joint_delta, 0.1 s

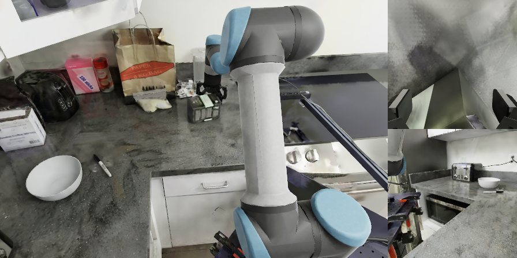R joints -225 -47 80 -119 -88 24, 597 -393 45, -3 7 -100, -93 -37 0, 75. Camera 77 386 723, 46 -58 -67, -78 -62 0

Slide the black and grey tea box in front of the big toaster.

R515483524488502512500
